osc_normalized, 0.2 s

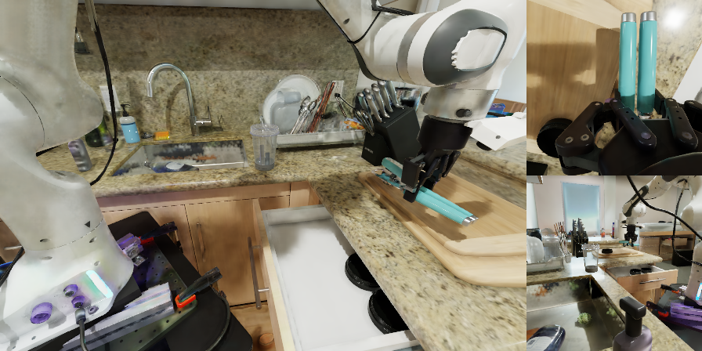R 558 -408 260, 2 3 -100, -94 33 -1, 48. Camera 42 -457 512, 62 64 -46, 71 -70 0

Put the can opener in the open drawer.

[-0.328, 0.151, -0.020, -0.006, 0.007, -0.081, 0.82]
